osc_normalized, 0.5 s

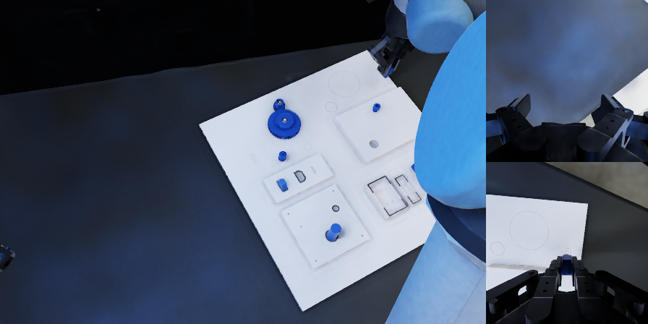R 611 -378 67, 0 0 -100, 34 -94 0, 11. L 334 241 304, -1 -1 -100, -68 -73 1, 85. Camera 148 -1 748, 43 -9 -90, -21 -98 0

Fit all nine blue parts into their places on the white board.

[-0.544, 0.863, 0.000, 0.001, 0.000, -0.080, 1.00, 0.000, 0.000, 0.000, 0.000, 0.000, 0.000, -1.00]
